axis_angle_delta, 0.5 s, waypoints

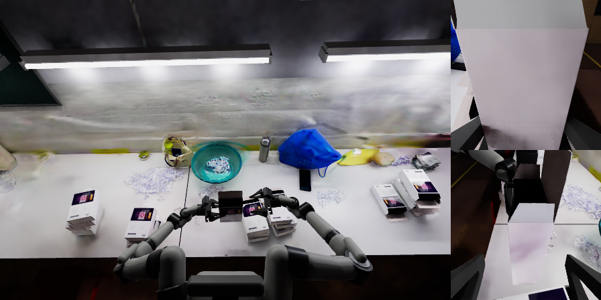R 398 -121 311, 0 96 -27, 100 0 -1, 75. L 397 20 249, -1 -100 -6, -100 1 4, 48. Camera -90 -18 1289, 65 2 -76, 0 -100 -3

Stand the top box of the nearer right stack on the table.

right position: 0.1 -0.2 0.0; rotation: -0.23 0.70 -0.68 0.5; gripper: 7.5
left position: 0.1 0.2 -0.2; rotation: 0.01 -1.00 -0.04 2.0; gripper: 3.7
